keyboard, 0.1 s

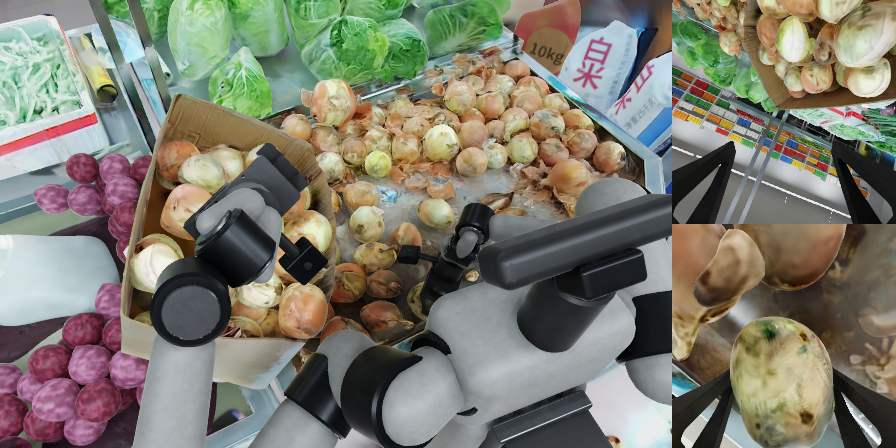R 210 1011 579, -23 96 -14, 39 23 89, 81. L -119 490 427, -25 63 73, -71 39 -58, 89. Camera 1068, 0 79 62, 100 0 0

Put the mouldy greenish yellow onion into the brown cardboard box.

R> d1 r13 w1 x41
